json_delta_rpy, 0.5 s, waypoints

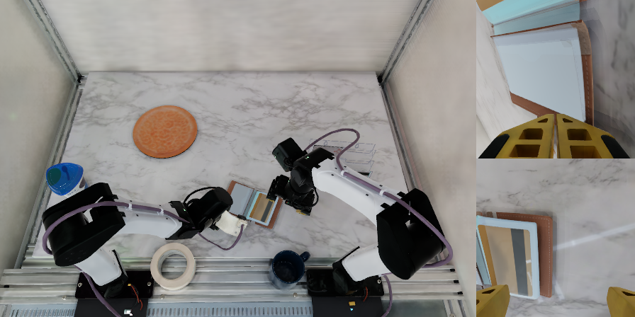R 203 -156 64, 3 13 -99, -37 -92 -13, 68. L 225 18 18, 57 -36 -74, -60 43 -68, 0. Camera -164 -6 944, 51 -2 -86, -1 -100 1

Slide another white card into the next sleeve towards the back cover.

{"right": {"position": {"x": 23.4, "y": -56.0, "z": 43.4}, "rotation": {"roll": 0.7, "pitch": -0.4, "yaw": 0.4}, "grip": 0.37}, "left": {"position": {"x": -2.2, "y": 1.8, "z": -13.7}, "rotation": {"roll": 2.1, "pitch": 1.5, "yaw": -0.1}}}
